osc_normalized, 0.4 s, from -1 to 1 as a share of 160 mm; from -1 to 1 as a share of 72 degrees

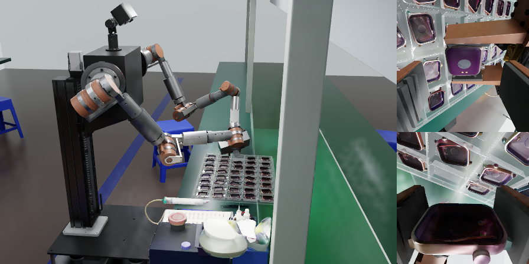R 502 92 94, 0 71 -70, -92 -27 -27, 46. L 500 128 133, 0 -71 -71, 0 -71 71, 50. Camera 517 -1776 874, -10 93 -34, 99 10 0

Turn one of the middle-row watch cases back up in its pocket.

[0.010, -0.007, 0.003, -0.001, 0.192, -0.192, 0.05, 0.000, 0.000, 0.000, 0.000, 0.000, 0.000, -0.38]
